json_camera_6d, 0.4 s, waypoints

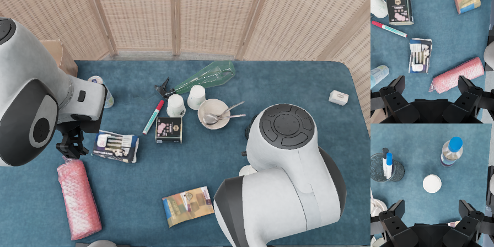R 196 108 625, 19 32 93, 7 94 -34, 85. L -233 23 577, -1 39 92, -6 92 -39, 85. Camera 848, 1 -37 -93
{"right": {"position": [0.196, 0.108, 0.625], "rotation": [0.980, -0.125, -0.154, 0.067, 0.938, -0.339], "gripper": 0.085}, "left": {"position": [-0.233, 0.023, 0.577], "rotation": [0.998, 0.058, -0.015, -0.060, 0.920, -0.387], "gripper": 0.085}}

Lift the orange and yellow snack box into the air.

{"right": {"position": [0.099, 0.201, 0.709], "rotation": [0.862, -0.341, -0.377, 0.215, 0.917, -0.337], "gripper": 0.085}, "left": {"position": [-0.233, 0.023, 0.577], "rotation": [0.998, 0.058, -0.015, -0.060, 0.920, -0.387], "gripper": 0.085}}
